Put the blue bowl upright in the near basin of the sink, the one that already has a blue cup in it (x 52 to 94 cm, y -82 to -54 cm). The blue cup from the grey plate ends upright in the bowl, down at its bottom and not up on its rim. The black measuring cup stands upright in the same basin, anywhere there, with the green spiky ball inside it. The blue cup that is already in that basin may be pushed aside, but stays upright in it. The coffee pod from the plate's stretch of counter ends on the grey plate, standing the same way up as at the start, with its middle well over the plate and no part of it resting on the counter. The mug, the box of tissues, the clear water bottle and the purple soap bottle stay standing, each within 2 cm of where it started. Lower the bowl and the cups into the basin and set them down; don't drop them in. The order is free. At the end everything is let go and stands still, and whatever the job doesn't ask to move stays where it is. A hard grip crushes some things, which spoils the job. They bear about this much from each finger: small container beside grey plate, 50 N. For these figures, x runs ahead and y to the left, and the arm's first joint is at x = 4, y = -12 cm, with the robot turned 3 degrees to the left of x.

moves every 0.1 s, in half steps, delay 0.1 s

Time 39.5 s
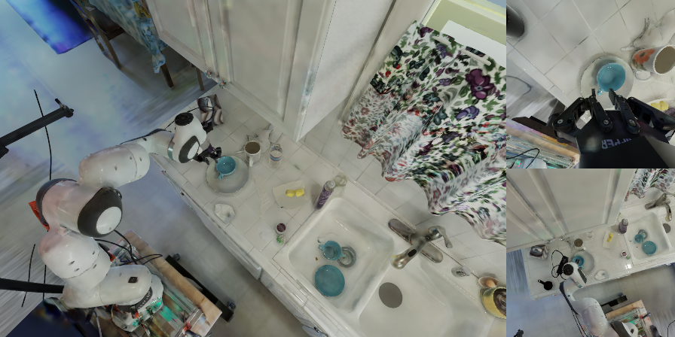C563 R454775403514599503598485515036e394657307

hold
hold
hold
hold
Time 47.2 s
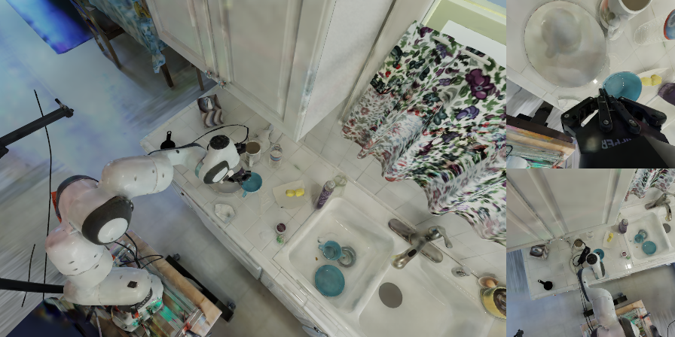C563 R490779376517599499599483504003e403658305

R566494428499502502497
R566494428
R566496428501502502497
R565498432
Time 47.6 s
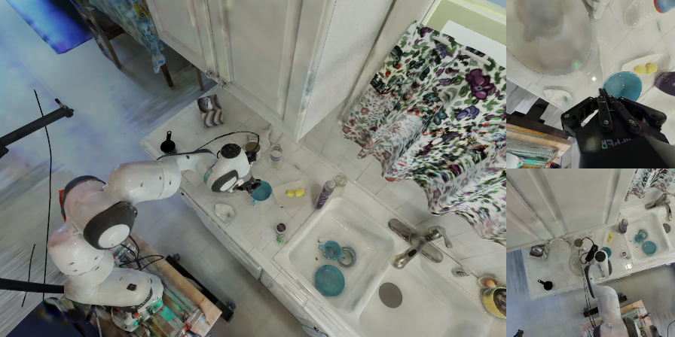C563 R500778365517598497598483502003e406657304

R565498434503502503497
R567500435
R568500437502502501497
R572500438
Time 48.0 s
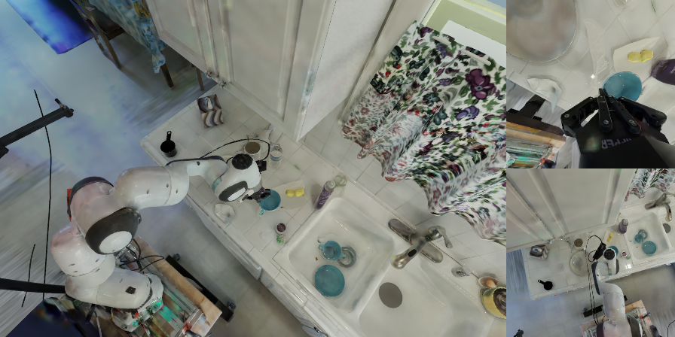C563 R511778353517599496599483499003e410657302

R576502439500502500497
R580504440
R584504439500502500497
R586506440500504500497
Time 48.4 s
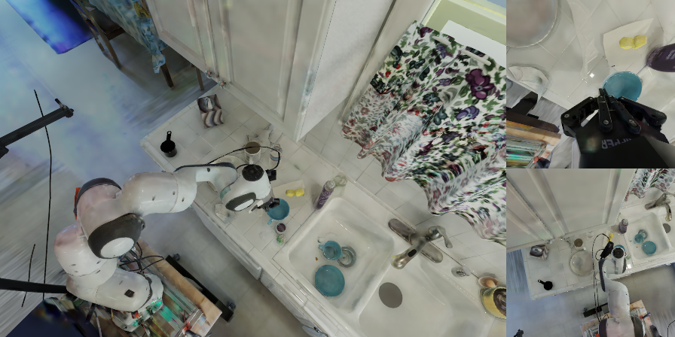C563 R520777342517598496598483497003e414658301

R586508442
R586508442498502501497
R583508443498502501497
R581510445
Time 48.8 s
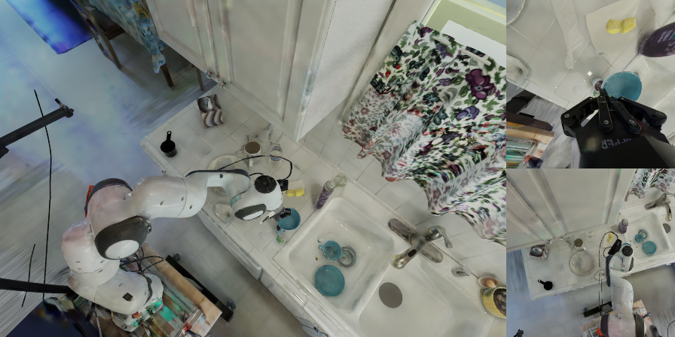C563 R530777333518598496598481494003e418660301

R579512444499502504497
R579514444
R578514446498502506497
R580516447498502506497
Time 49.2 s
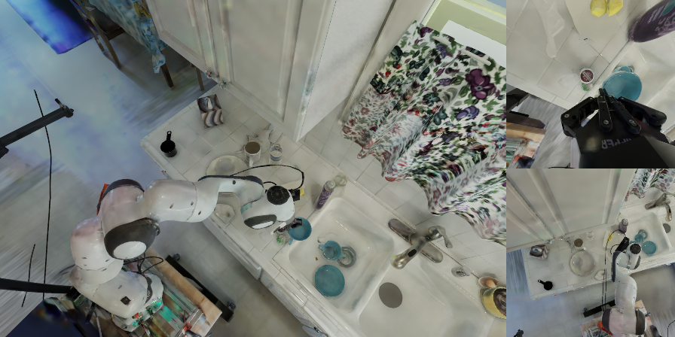C563 R542777321519598494598480491003e424663301

R580518447
R580522447498502506497
R581526445
R583528445499502504497
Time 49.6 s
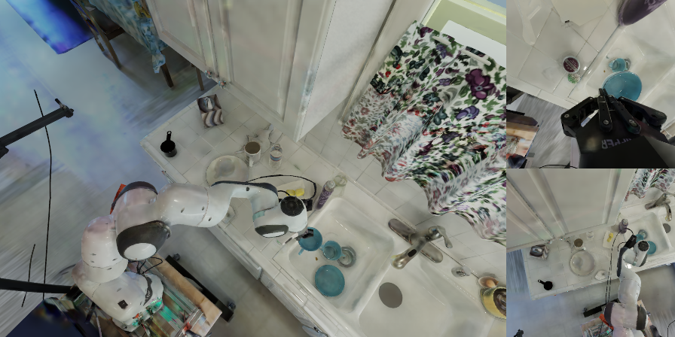C563 R551778312519598493597480489003e430667301

R582530447
R580534448501500504497
R580538448500500506497
R580542448500502506497
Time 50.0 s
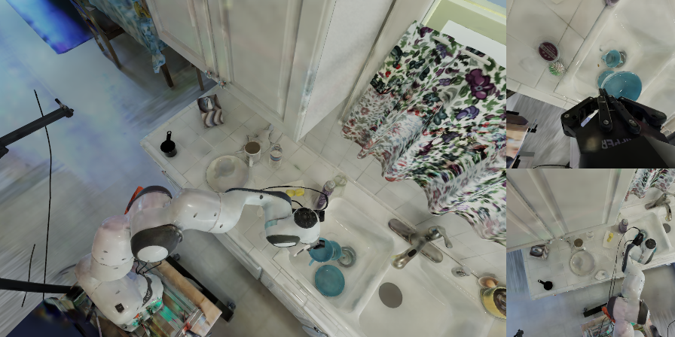C563 R562780301519598491597479486003e439674301

R579550450
R579558452503500505497
R576562454503500505497
R571574459
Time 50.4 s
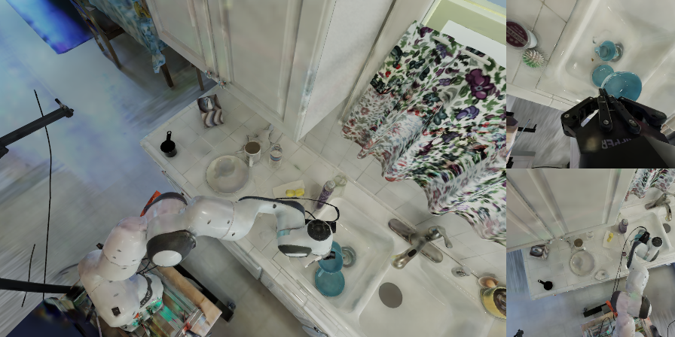C563 R571785293519598490597479484003e446680299

R565584465503498505497
R559590470
R551600478503498505497
R546606483
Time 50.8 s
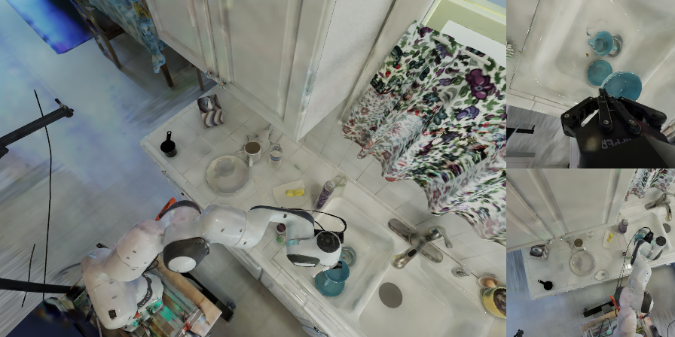C563 R579795285518598489596480482003e454691296

R540608488
R534612495
R532614498
R529614499
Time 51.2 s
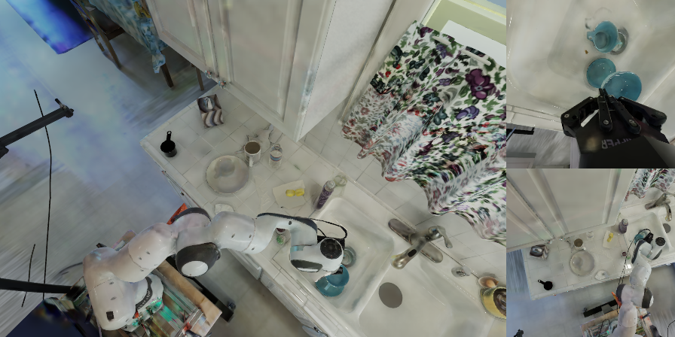C563 R582809282516598488597482481003e460701295

R524610502
R522602504
R520588503
R517576505
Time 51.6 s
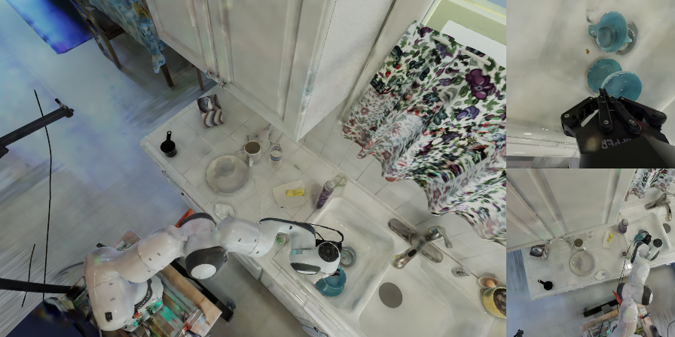C563 R583821282516598488597482482003e463709294

R517564505
R515550504
R513544505
R513540505
